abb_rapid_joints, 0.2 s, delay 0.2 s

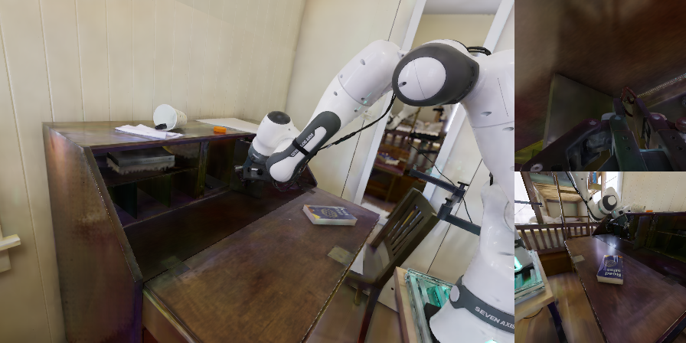R joints 5 35 -26 -110 -17 170 58, 695 -256 78, 36 -39 -84, 79 61 6, 16. Camera 349 594 448, 32 -89 -33, -91 -39 16
MoveAbsJ [5.3,35.3,-26.4,-109.9,-17.3,170.2,57.7], vmax, fine, tool0;
g_MoveTo 16.4;

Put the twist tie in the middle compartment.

MoveAbsJ [3.5,51.6,-27.2,-89.2,-16.7,167.6,58.5], vmax, fine, tool0;
g_MoveTo 0.2;
